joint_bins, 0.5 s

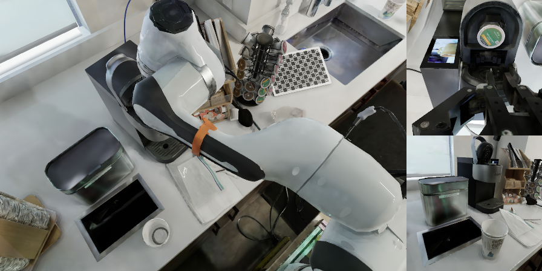R joints 1 7 4 -84 -1 116 -1, 698 61 425, 40 3 -92, -11 99 -1, 13. Camera 262 240 1015, 34 -30 -89, -65 -76 0

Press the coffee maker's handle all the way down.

126 138 131 135 130 180 126 20
